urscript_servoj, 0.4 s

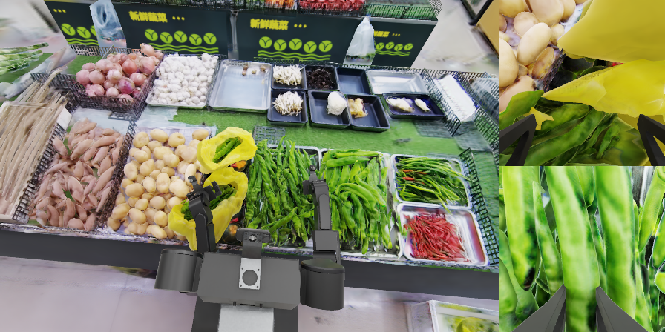R joints -24 16 6 -78 -18 7 67, 547 -266 92, 55 9 -83, 16 -99 0, 25. L joints 7 7 8 115 8 18 -69, 439 224 182, 78 -1 -63, 31 -86 41, 99. Camera -163 5 1327, 54 2 -84, 7 -100 2
servoj([-0.4255, 0.2720, 0.0979, -1.3581, -0.3117, 0.1277, 1.1724]) # right
rq_move(190) # right
servoj([0.1179, 0.1300, 0.1422, 2.0061, 0.1393, 0.3208, -1.2055]) # left
rq_move(2) # left

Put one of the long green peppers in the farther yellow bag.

servoj([-0.4165, 0.2734, 0.0871, -1.4009, -0.3206, 0.1257, 1.1963]) # right
rq_move(206) # right
